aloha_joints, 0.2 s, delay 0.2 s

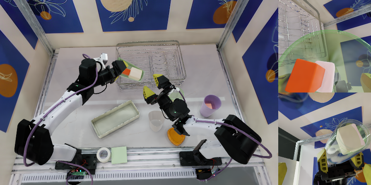R joints 44 75 20 68 11 110, 295 -66 264, 82 53 21, -4 41 -91, 93. L joints -24 79 57 4 28 -57, 365 59 275, 58 -76 -29, -15 -45 88, 78. Camera -169 -18 968, 50 0 -86, -2 -100 -2
[-0.417, 1.385, 0.998, 0.061, 0.483, -0.993, 0.84, 0.765, 1.314, 0.350, 1.184, 0.186, 1.915, 1.00]

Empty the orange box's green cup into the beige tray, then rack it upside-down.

[-0.436, 1.411, 1.054, 0.144, 0.525, -1.039, 0.41, 0.765, 1.314, 0.350, 1.184, 0.186, 1.915, 1.00]
